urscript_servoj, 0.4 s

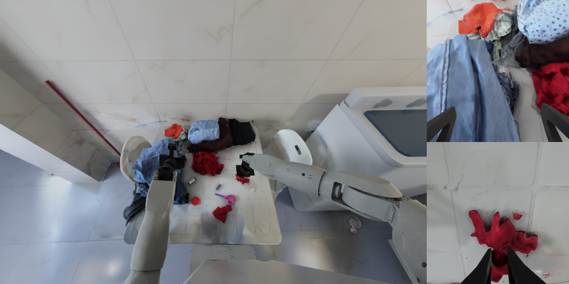R joints -48 -31 89 72 -122 -34 -50, 537 -117 56, 5 0 -100, 1 -100 0, 16. L joints -7 8 1 -98 -1 41 1, 589 294 201, 78 8 -62, -1 -99 -15, 89. Torso joints -135. Base. Camera 161 61 930, 59 1 -81, 0 -100 -1
servoj([-0.8330, -0.5466, 1.5565, 1.2541, -2.1354, -0.5895, -0.8786]) # right
rq_move(210) # right
servoj([-0.1171, 0.1465, 0.0138, -1.7139, -0.0114, 0.7081, 0.0113]) # left
rq_move(3) # left
set_torso([-0.135])
set_base([0.000, 0.000, 0.0000])

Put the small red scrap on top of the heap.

servoj([-0.8205, -0.5504, 1.5664, 1.2337, -2.1125, -0.5853, -0.8465]) # right
rq_move(223) # right
set_base([0.000, 0.000, 0.0002])
